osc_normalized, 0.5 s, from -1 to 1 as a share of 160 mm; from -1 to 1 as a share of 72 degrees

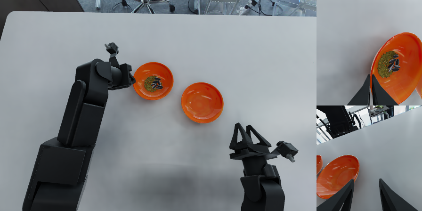R 378 -239 98, 94 -1 -34, -12 -95 -29, 40. L 551 119 46, 21 -46 -86, 1 -88 47, 3. Camera 349 22 552, 21 1 -98, 1 -100 0

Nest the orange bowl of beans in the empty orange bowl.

[0.000, 0.000, 0.000, 0.000, 0.000, 0.000, 0.20, 0.014, 0.000, 0.091, 0.000, -0.001, -0.002, 1.00]
